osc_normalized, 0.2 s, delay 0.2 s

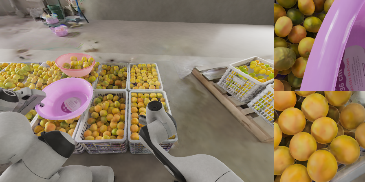R 281 -37 365, 6 -11 -99, -41 -91 7, 70. L 340 702 469, 37 -30 -88, 53 -71 46, 10. Camera -69 64 1083, 69 3 -72, 6 -100 1

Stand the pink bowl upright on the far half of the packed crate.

[0.000, 0.000, 0.000, 0.000, 0.000, 0.000, -0.82, 0.025, -0.131, -0.007, 0.004, 0.020, 0.002, 1.00]
